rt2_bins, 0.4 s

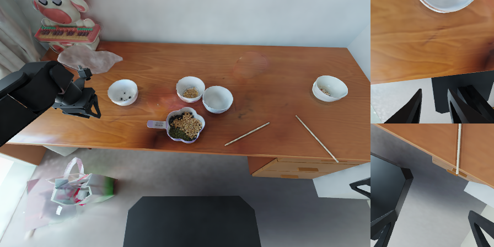R 302 -471 104, 25 11 -96, 40 -92 0, 99. L 499 320 125, -1 -14 -99, -9 -99 14, 36. Base. Camera 216 24 567, 49 0 -87, -1 -100 0

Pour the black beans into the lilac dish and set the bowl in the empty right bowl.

0 128 128 128 128 128 128 2 128 128 128 128 128 128 165 144 128 128
